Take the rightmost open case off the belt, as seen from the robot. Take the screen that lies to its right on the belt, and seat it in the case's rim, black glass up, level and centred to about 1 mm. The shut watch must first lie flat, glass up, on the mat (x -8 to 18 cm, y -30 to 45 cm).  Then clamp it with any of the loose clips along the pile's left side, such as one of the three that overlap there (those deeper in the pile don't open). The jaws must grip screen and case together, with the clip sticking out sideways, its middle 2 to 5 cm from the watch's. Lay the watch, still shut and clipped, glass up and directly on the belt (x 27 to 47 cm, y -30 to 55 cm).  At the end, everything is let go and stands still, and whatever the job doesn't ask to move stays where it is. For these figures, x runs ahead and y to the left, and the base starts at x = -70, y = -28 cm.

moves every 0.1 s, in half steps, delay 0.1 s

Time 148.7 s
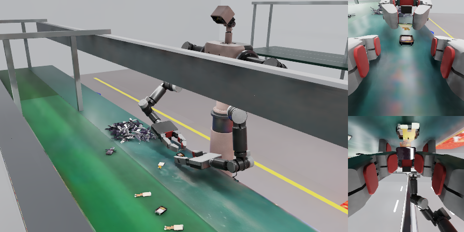C520 R512700658551525417586497552030e492630767 L519709649449530581585502553106e578622586 E500547

L484460526505502507500e475482505
L484460526505502507500
L482458525505502507500
L484458526505504507500
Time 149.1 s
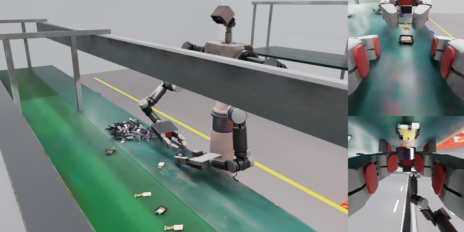C520 R512700658551525417586497552030e492630767 L519709649449530581585502553106e578622586 E500547

L484460526505504507500
L482460525505502507500
L484458526505502507500
L484458526505504507500
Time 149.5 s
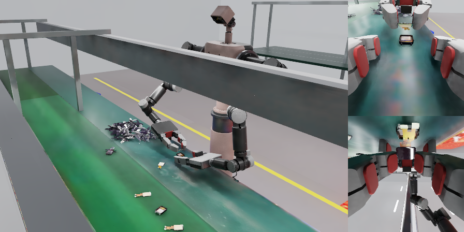C520 R512700658551525417586497552030e492630767 L519709649449530581585502553106e577622586 E500547

L484458526505504507500
L484460526505502507500
L482458525507502508500
L484458526508502506500
